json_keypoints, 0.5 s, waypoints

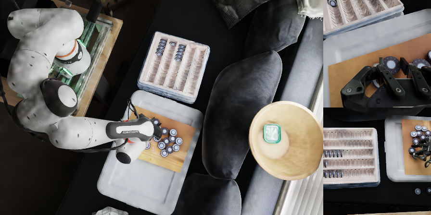R 449 -119 -163, 17 65 -74, 94 -33 -8, 41. Camera 553 -318 1200, -7 20 -98, 94 34 0
{"arm": {"points": [428.7, -197.4, -74.9, 419.9, -108.6, -160.8, 477.5, -129.1, -166.0]}}

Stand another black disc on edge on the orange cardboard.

{"arm": {"points": [417.1, -175.9, -23.1, 424.2, -112.3, -125.1, 444.8, -118.8, -125.5]}}
